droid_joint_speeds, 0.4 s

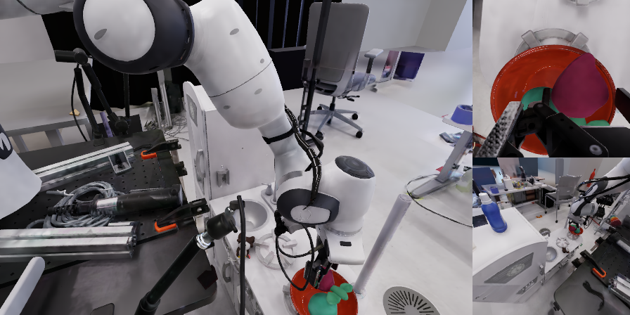R joints -13 84 -7 -68 15 153 45, 636 -216 96, 2 -1 -100, 95 31 2, 74. Camera 301 -487 701, 29 78 -55, 94 -34 0

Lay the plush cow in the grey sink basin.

[0.02, -0.31, 0.04, -0.34, -0.22, 0.00, -0.54, 0.16]
